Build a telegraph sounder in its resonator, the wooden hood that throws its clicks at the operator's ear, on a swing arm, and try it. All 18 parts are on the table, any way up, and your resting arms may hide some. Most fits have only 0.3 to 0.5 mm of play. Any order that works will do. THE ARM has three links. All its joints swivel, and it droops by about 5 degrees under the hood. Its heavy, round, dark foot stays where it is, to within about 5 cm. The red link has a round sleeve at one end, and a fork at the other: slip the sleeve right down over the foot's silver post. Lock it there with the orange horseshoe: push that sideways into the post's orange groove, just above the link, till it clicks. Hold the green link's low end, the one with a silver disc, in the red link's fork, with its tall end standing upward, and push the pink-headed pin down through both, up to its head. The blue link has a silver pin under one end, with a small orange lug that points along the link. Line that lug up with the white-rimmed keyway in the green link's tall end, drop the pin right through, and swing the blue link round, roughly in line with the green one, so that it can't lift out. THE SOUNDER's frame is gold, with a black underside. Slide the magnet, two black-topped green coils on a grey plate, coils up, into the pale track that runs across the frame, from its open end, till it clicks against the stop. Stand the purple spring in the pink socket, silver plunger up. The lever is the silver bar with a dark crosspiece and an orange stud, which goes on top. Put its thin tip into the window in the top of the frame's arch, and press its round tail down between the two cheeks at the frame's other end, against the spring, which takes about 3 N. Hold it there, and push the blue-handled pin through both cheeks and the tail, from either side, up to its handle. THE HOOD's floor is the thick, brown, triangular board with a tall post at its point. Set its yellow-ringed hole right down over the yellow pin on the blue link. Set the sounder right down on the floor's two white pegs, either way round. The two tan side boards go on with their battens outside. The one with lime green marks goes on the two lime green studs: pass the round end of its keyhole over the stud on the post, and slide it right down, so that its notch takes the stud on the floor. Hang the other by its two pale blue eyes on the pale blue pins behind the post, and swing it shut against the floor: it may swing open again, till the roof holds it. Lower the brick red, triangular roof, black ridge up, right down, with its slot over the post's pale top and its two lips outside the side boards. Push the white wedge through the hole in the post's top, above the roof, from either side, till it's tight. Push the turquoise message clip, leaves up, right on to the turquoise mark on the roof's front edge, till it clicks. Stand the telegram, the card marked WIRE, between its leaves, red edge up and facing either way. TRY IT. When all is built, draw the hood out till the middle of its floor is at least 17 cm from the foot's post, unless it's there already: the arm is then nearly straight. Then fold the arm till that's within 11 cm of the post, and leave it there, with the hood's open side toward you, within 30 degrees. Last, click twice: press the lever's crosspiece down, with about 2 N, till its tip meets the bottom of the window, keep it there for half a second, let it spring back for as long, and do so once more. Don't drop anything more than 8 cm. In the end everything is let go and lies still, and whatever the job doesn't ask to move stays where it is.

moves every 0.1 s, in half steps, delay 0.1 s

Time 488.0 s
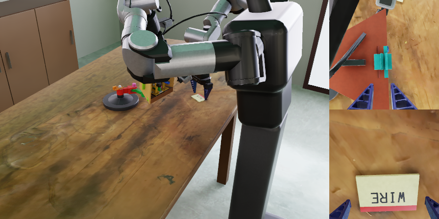C531 R540695604500600500446500584082e577588639 L495633560527587541576507435022e484590472

R500512500
R498506499
R498506499
R498506499500502500495
R498506499500502500495
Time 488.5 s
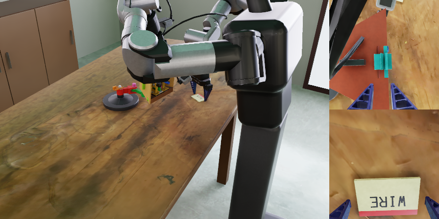C531 R540696604500600500447500585081e577589639 L495633560527587541576507435022e484590472

R500504500500502500494
R500500500500502500494
R500500500500500500494
R500500500500500500494e504510501
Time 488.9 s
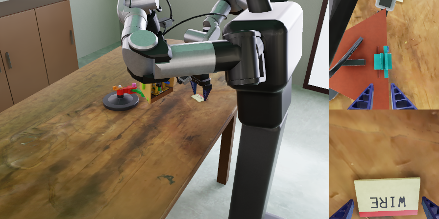C531 R540696604500600500447500585073e577589638 L495633560527587541576507435022e484590472

R500500500500500500494e504510501
R500500500500500500494
R500500500500500500494
R500500500500500500494
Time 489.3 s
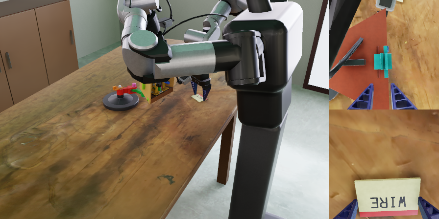C531 R540696604500600500447500585066e577590639 L495633560527587541576507435022e484590472

R500500500500500500494
R500500500500500500495
R500500500500500500495
R500500500500500500507
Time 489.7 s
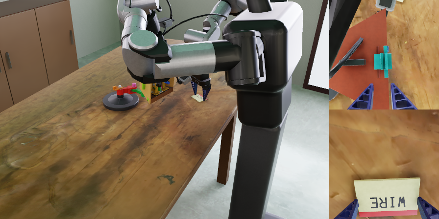C531 R540696604500600500447500585066e577590639 L495633560527587541576507435022e484590472

hold
hold
hold
L501494502499484496500
L501490502498468493500
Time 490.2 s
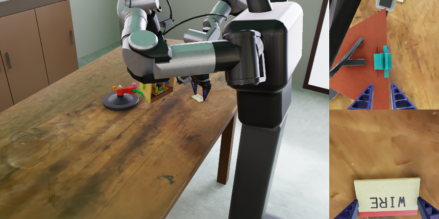C531 R540696604500600500447500585066e577590639 L495633560526587542579505439022e484590471

R500476500 L501490504498466493500
R500454500 L503490505498466491500
R494436500494510505500 L503488505499464489500
R494430498488522505500 L503488503501464490500
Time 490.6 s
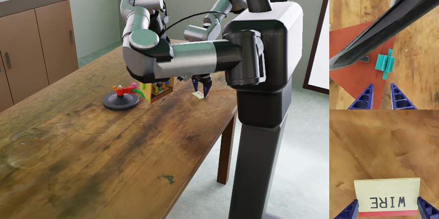C531 R541688604501600499450502587066e580586640 L495631561520586547593498463022e484588469

R488432497486528504500 L503488503500466492500
R483434493486530504500 L503490503501466490500
R476436491485534502500 L503488505502466488500
R470438489485534502500 L503488505502466488500
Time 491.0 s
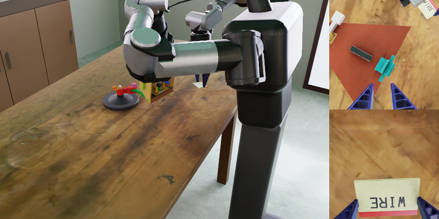C531 R539675602498599487471512595066e587580641 L496629561514585551599490489022e485587466

R464442487485534500500 L503488505503466488500
R465444485484532499500 L503488503503466488500e500504492
R460444486484532499500 L503488503503466488500e502504492
R463444485484534497500 L507488506504468487500
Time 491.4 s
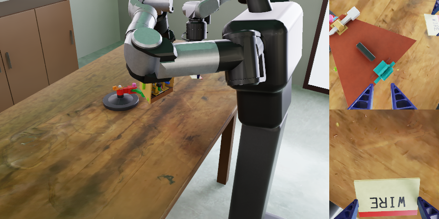C531 R533664599495597476495524597066e588576641 L496626562508583556597481515022e486586463

R461444484485532495500 L503488505506468487500
R461444482483532495500 L503488505506466487500
R461444482483532495500 L503490503506466485500
R463444483483530495500 L503488503506468485500
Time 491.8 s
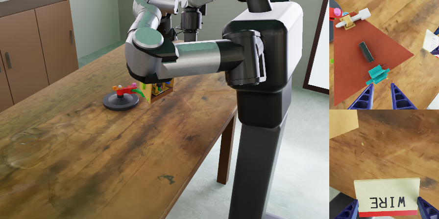C531 R526653595493593465520536591066e587575640 L496624563501580560587470539022e486585461

R462446480483530493500 L503488503506468485496
R462446480482532490500 L505488506508468486500
R462444480482530490500 L505488506508468486500
R463444483482528490500 L503488503509468484500
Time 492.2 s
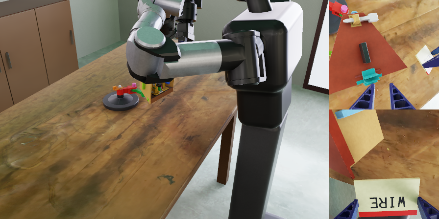C531 R519642591490589455543545578066e584573639 L497623563495577563571458557019e487584458

R464444481480528490500 L503486503509470484500
R463444483481528488500e483478489 L503488503509470484500
R462444480481528486500e479474485 L505488504511470484500e502508494
R463448483483528487500 L505488504511470483500e501508496
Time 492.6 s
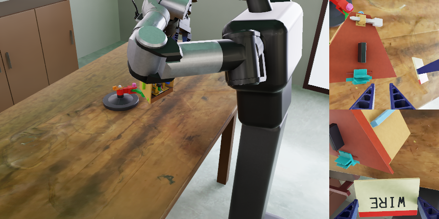C531 R512631587488582444562550560066e581571637 L497620564488574567549446568019e488583457

R465452479481526486500 L505490504511470483500
R464454475482526484500 L503488505511472483500
R478470483490516491500e486478485 L503492503507484490500
R481484480490512493500e488476486 L503492503507484492500
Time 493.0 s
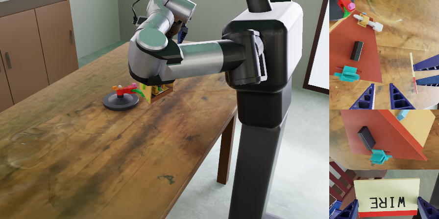C531 R506622582486576437576550543066e577569635 L497618564484571569529437572019e488584455

R476492474487516488500 L503492503510480488500
R479494473489516488500 L504492501509484490500
R486502477492512493500 L502496501504492495500
R493512481492508493500e496486493
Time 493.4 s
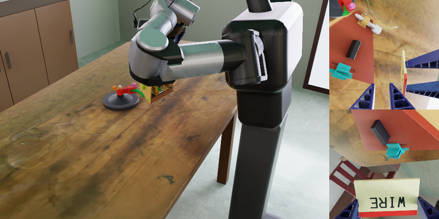C531 R502621578484572432583547530066e574567633 L497617564480568570517432571019e488584455

R499514483494506492500e495484490
R498512491498506493500
R498506487495506496500
R498510487495506496500
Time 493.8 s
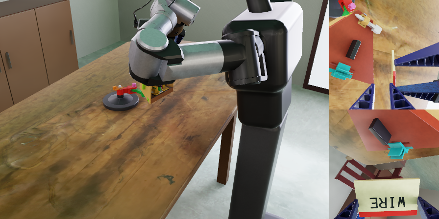C531 R501624575484569430586545524066e574566632 L497617564480568570517432571019e488584455

R497510489495506494500
R497508491495504494500e495492494
R500504494e496490493
hold
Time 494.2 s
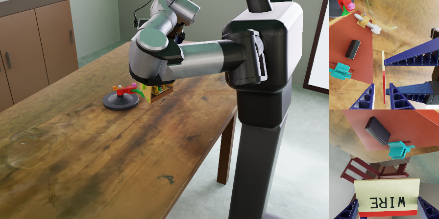C531 R501626573484568428588542521066e573566632 L497617565480568570517432571019e488584455

R498496499
R498496499
hold
hold
hold
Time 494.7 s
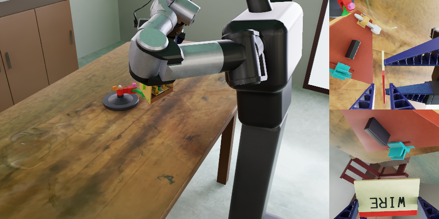C531 R501625573484568428588542521066e573566632 L497617565480568570517432571019e488584456

hold
L498510512
L497520524
L498518520499500498500
L497514516
L496512513
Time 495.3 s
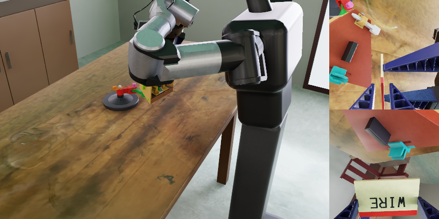C531 R501625573484568428588542521066e573566632 L497620569481569570516432571019e486586459

L497512512
L497510510
L497510510
L497510510
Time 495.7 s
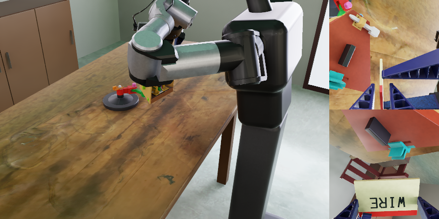C531 R501625573484568428588543521066e573566632 L496622571481569570516432571019e486588462

L497512510
L498508508
L499504504
hold
